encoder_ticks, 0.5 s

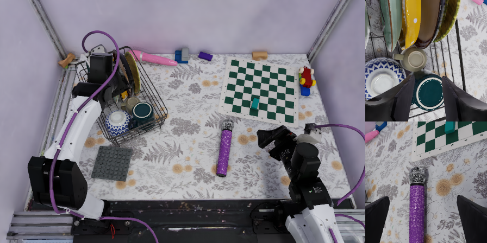R joints 6 25 20 -15 3 39, 248 -261 167, 95 6 -31, -14 -80 -59, 86. L joints -8 87 79 -31 -5 -31, 424 246 224, 77 -1 -63, 27 -90 34, 35. Camera -161 46 979, 50 -1 -87, -1 -100 1
2118,2327,2278,1881,2078,2496,86,1959,3039,2943,1690,1988,1695,35

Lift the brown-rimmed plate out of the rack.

2118,2327,2278,1881,2078,2496,86,1962,3232,3215,1532,1998,1747,34
